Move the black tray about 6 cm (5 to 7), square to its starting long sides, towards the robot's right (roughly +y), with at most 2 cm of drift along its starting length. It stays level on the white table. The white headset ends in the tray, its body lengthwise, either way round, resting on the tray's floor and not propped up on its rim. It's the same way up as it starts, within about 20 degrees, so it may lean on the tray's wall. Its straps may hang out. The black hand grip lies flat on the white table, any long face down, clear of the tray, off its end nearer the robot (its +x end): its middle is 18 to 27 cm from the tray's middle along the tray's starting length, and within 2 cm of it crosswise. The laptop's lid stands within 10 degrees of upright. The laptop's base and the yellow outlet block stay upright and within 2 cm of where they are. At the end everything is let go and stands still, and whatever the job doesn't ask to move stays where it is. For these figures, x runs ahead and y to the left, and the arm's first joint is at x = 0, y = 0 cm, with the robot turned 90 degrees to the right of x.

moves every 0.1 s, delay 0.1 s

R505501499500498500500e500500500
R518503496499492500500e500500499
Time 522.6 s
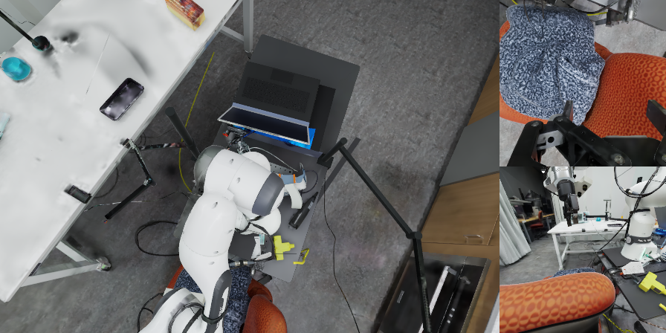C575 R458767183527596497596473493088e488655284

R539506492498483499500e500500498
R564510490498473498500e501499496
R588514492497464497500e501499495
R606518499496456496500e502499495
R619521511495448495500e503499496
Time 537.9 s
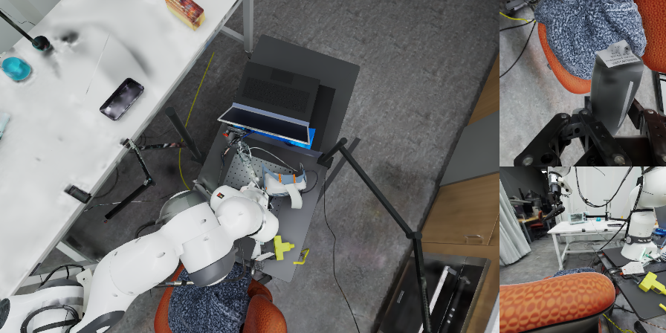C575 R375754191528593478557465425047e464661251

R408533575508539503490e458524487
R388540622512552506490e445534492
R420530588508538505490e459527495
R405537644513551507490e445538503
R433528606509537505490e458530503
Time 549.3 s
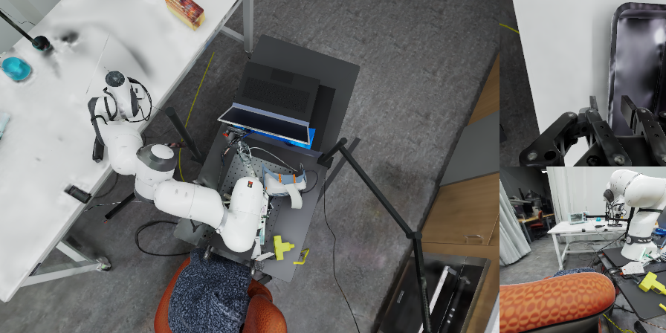C575 R342811410474595517422469554034e416716300

R493509509503498502500
R493509509503498502500
R493509509503499502500
R493509509502499503500
R493506508502499503500
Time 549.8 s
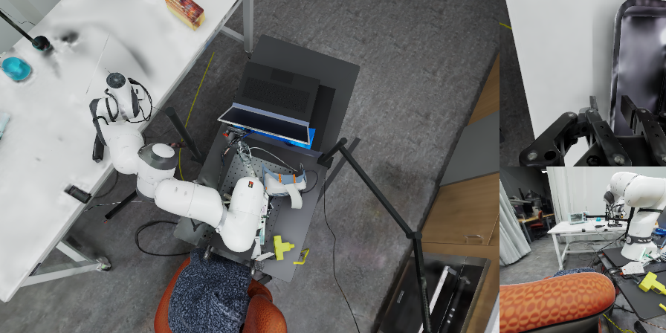C575 R341815411474595517421469553034e416719302

R494503508502499503500
R495501507503500503500
R495499506503500503500
R496499505503500502500
R496499505502500502500
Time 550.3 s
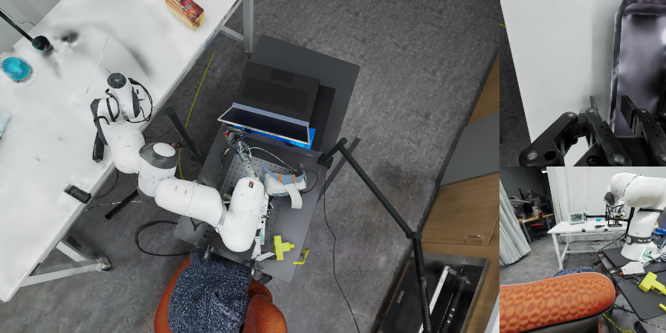C575 R340816412473595517421468553034e416721303

R497500504
R499500503
R500499502
hold
hold
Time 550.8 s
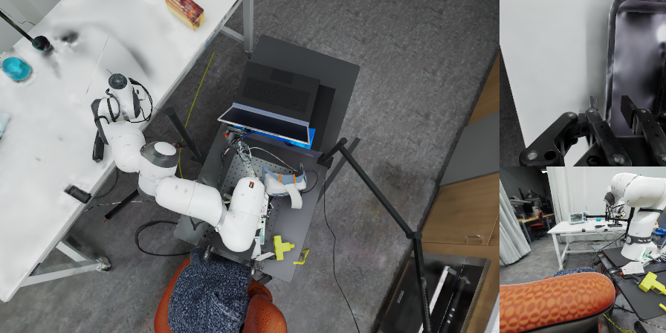C575 R339816413471594519422466553034e417721304

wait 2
R502500499
R502500499
R502500499
R502499499
R502499499
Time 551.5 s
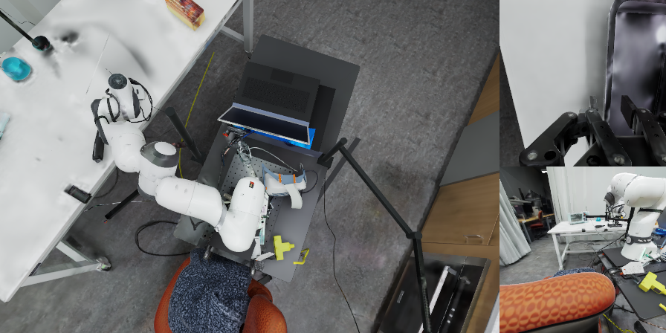C575 R339816413471594519422466552034e417721304

R501499499500500500465
R501499499500500500465
R501499499500500500468
R501499499500500500478
R501498499500500500488
